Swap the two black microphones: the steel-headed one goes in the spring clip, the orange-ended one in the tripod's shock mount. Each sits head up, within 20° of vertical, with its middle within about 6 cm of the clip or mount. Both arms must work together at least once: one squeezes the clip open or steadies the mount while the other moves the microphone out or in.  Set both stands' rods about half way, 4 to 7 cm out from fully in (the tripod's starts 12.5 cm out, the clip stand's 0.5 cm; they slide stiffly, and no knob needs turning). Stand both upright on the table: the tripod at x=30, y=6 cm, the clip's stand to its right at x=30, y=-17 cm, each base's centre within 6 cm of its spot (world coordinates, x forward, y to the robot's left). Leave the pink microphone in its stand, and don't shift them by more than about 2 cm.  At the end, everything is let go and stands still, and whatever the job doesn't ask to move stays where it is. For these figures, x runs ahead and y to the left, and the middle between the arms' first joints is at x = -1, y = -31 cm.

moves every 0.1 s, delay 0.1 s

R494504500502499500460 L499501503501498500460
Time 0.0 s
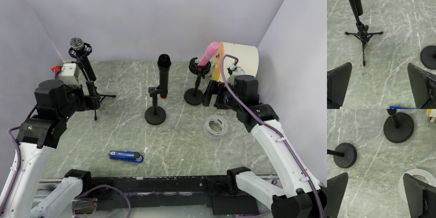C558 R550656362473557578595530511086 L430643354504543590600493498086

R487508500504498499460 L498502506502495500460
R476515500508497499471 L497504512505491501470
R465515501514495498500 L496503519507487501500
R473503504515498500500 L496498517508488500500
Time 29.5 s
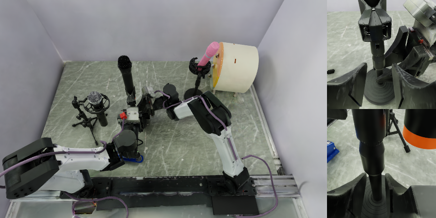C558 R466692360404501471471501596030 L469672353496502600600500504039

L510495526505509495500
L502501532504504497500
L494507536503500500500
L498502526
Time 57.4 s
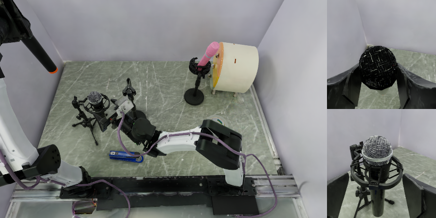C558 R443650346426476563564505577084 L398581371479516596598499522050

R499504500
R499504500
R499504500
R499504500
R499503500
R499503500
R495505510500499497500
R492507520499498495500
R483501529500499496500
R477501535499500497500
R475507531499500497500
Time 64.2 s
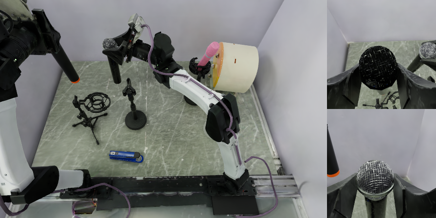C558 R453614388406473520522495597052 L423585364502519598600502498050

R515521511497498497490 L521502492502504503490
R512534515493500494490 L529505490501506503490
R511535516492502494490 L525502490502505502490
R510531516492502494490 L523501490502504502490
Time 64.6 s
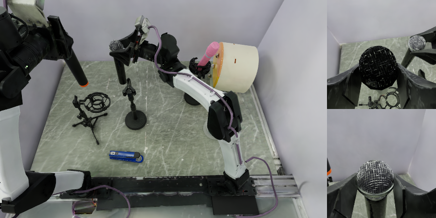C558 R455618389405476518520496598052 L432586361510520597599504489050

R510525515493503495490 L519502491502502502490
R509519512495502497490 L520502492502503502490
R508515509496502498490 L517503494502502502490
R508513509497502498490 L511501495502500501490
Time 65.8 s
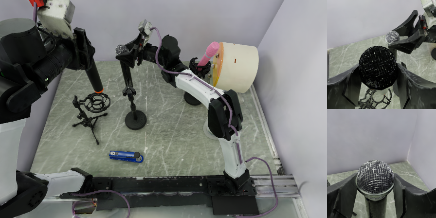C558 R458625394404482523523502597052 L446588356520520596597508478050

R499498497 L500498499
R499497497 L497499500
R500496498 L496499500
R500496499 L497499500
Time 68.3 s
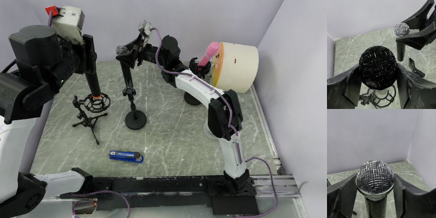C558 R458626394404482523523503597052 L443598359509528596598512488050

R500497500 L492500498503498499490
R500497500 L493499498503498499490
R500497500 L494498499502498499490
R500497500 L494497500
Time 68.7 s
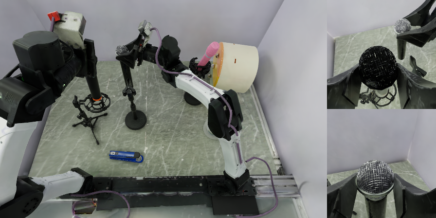C558 R458626394404482523523503597052 L443599358509526596599512488050

R500497500 L495496500
R500498500 L495497500
L494497500
L495497500
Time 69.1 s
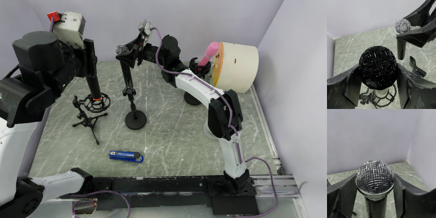C558 R458625394404482523523502597052 L443599358508526596599512488050

L496498499
L498498499
L499498499
L499498499
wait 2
L499499500501500499490
L498499501502501499490
L498503501
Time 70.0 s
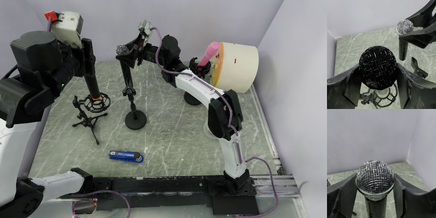C558 R458625394404482523523502597052 L441598358507525597599511491050

L499509501
L503516502
L505517503
L505516503
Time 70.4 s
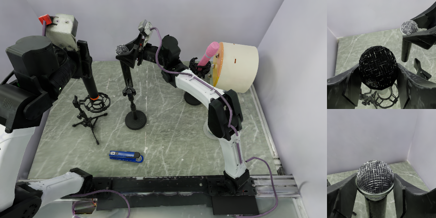C558 R458625394404482523523502597052 L439601358505523597599510492050

L505512503
L504510502
L504510501499502501490
L504512501
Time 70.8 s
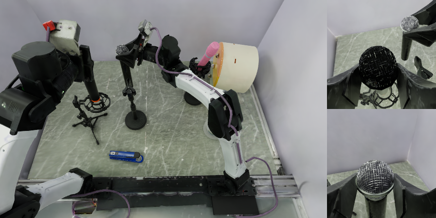C558 R458625394404482523523502597052 L439603358506523597599510492050

L504512501498502502490
L504511502498502502490
L504507502498502502490
L505505502
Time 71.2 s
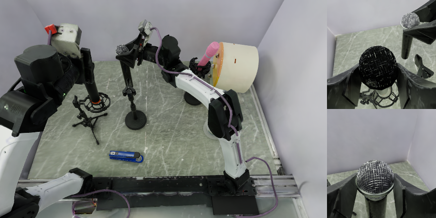C558 R458625394404482523523502597052 L439605358506524597599510492050

L504505502
L504505502
L503505502
L504505502
L503505502
L502504502
L502502501
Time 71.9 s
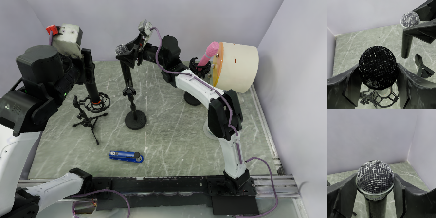C558 R458625394404482523523502597052 L439606358506525597599511491050

L501501501
hold
hold
hold
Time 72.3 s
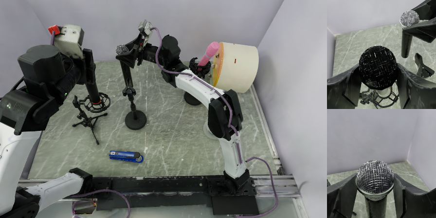C558 R458625394404482523523502597052 L440607359506525597599511491050

hold
L501501501502500499490
L501503502504501498490
L502512503505501498490
L501517501506501497490
L499522500507501497490
L497525500507500497490
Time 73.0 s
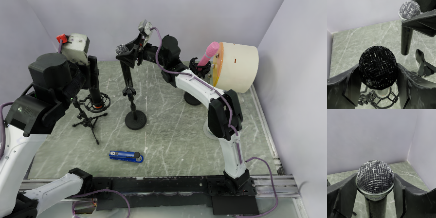C558 R458625394404482523523502597052 L440616359507526596599512489050

L497524500507500497490
L496525501506500497490
L495527500505500497490
L495529500504500497490
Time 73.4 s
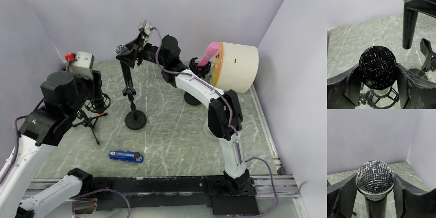C558 R458625394404482523523502597052 L439629358507526596599512489050

L495530500503500497490
L495529500503500498490
L496524499502500498490
L496520498502499499490
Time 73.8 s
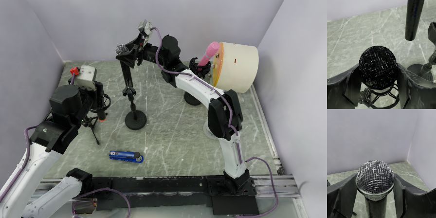C558 R458625394404482523523502597052 L437642358507527596599512489050

L497508499502499498528
L497502499502499498528
L498498499501499498526
L497500498
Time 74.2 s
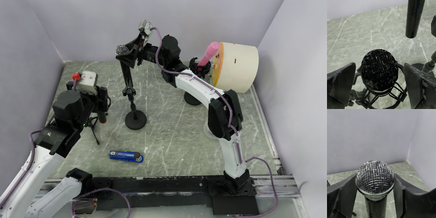C558 R458625394404482523523502597052 L437643358507523597599511490076

L497504498
L497505497
L498505497
L498502490
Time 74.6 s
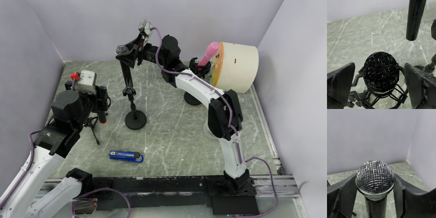C558 R458625394404482523523502597052 L437643358507523597599511490076

L498500484497500500500
L500495472496500500500
L502489465496500499500
L515490468498499497500
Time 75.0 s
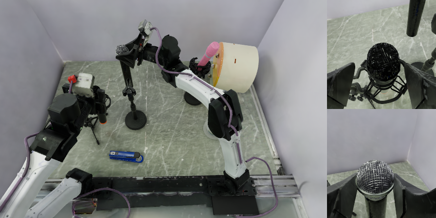C558 R458625394404482523523502597052 L437642352508524597599511489076

L525494476500498495500
L532506490501495494500
L533512501502492493500
L532515510503489493500
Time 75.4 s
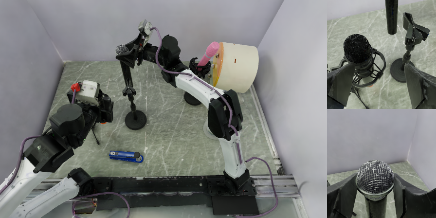C558 R458625394404482523523502597052 L449639345515521597599505484076

L531515513505488493500
L528509513506487493500
L523504510507488493500
L518501508506489493500
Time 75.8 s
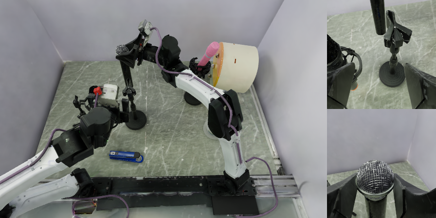C558 R458625394404482523523502597052 L460646349509520598599504490076

L513500506506491493500
L507500504504493495500
L507503503503494497500
L507505502502494499500
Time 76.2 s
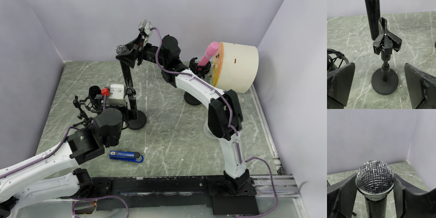C558 R458625394404482523523502597052 L463645351504514599600499497076

L509508502501495500500
L509509501501495500500
L508507501501495500500
L508507500501495500500
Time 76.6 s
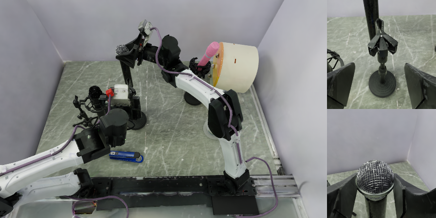C558 R458625394404482523523502597052 L466646352500513599600498500076

L506507500501496500500
L503505499
L501503499
L500504498
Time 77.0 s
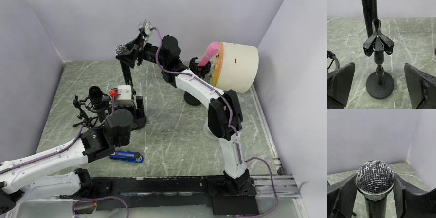C558 R458625394404482523523502597052 L468646352498511599600497502076

L501505498
L501506498
L501506498
L500506499
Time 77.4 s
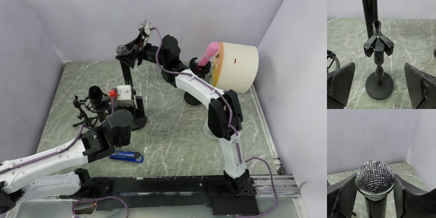C558 R458625394404482523523502597052 L468646352497511599600497503076

L500504499
L499502500
hold
hold
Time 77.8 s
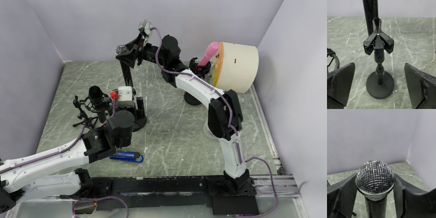C558 R458625394404482523523502597052 L468647352497511599600498503076

L502492511501500497492
L503483522502500493492
L500487534501498495494
L497488541500495496500
L498495535499496498500
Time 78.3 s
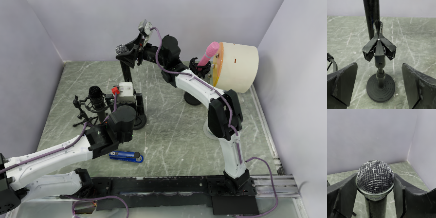C558 R458625394404482523523502597052 L467648359492513599600498508069

L500503526498497500500
L503499513
L505491505
R503500498 L505485503503501496500
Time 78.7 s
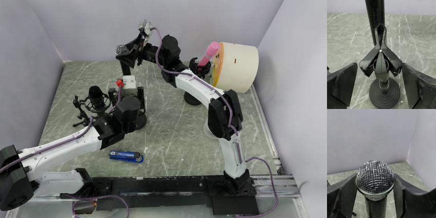C558 R458625394404482523523502597052 L466653364488517598599502511069

R506501496 L504484503503501496500
R510502492 L502484504503500496500
R514502489500500501490 L502484504503500496500
R512497489 L502484504503500496500
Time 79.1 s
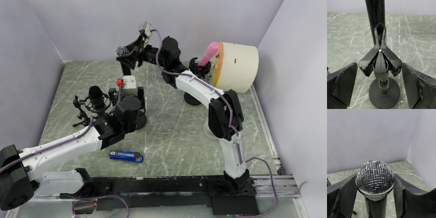C558 R459628393404483523523503597052 L466653364488517598599502512069

R509490487 L502484503503500496460
R507488487 L502487502503500497460
R506492486 L501492500502500498460
R506495489 L500495499501500500464
